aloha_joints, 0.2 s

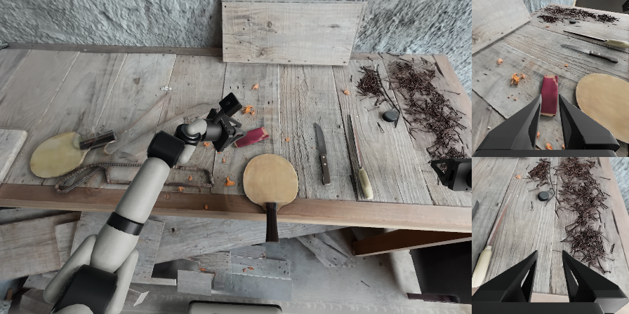R joints -30 56 2 -74 35 49 -33, 615 -536 81, 71 5 -71, 6 -100 0, 42. L joints -42 7 -20 -70 5 33 -49, 710 -16 73, 42 -72 -55, -87 -49 -1, 30. Torso joints 629. Base. Camera 319 -32 624, 48 4 -88, 5 -100 -2
[-0.725, 0.119, -0.355, -1.225, 0.084, 0.584, -0.856, 0.33, -0.526, 0.985, 0.027, -1.299, 0.615, 0.861, -0.579, 0.47, 0.629, 0.000, 0.000, 0.000]

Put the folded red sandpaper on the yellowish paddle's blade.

[-0.725, 0.119, -0.355, -1.223, 0.084, 0.584, -0.857, 0.78, -0.526, 0.985, 0.027, -1.299, 0.615, 0.861, -0.579, 0.47, 0.629, 0.000, 0.000, 0.001]
